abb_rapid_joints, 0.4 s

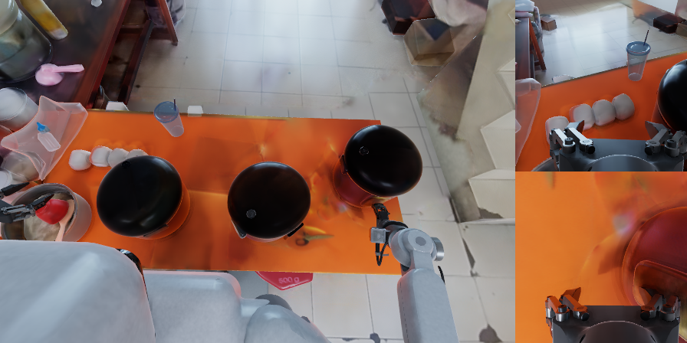R joints 40 -34 -86 107 -24 8 -50, 291 -633 58, 42 -17 -89, 91 5 42, 87. L joints 134 -48 -113 -122 -51 35 49, 298 459 267, 76 -29 -59, -37 -93 -2, 89. Camera 107 -175 931, 38 -1 -92, 3 -100 2
T_ROB_R: MoveAbsJ [39.5,-34.2,-85.8,106.7,-23.8,7.9,-49.6], vmax, fine, tool0;
T_ROB_R: g_MoveTo 86.6;
T_ROB_L: MoveAbsJ [134.2,-48.0,-113.5,-122.2,-51.2,34.8,48.9], vmax, fine, tool0;
T_ROB_L: g_MoveTo 89.4;

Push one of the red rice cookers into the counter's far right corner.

T_ROB_R: MoveAbsJ [40.8,-32.6,-85.8,106.5,-23.2,7.2,-48.8], vmax, fine, tool0;
T_ROB_R: g_MoveTo 89.4;
